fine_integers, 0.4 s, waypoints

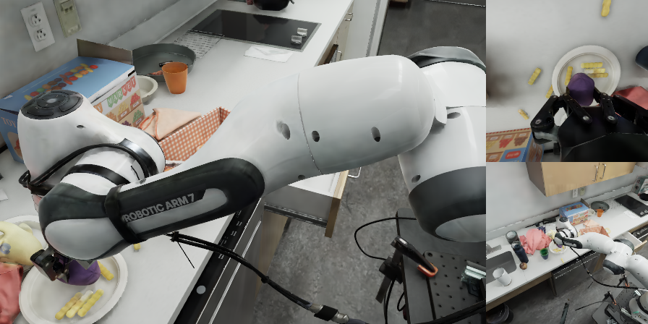R 815 121 241, 19 2 -98, 28 96 7, 57. Camera 446 450 819, 16 -75 -65, -98 -21 0
81534,12087,24141,4324,29177,696,5670

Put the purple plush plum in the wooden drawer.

81279,12204,28386,4331,29103,894,1733
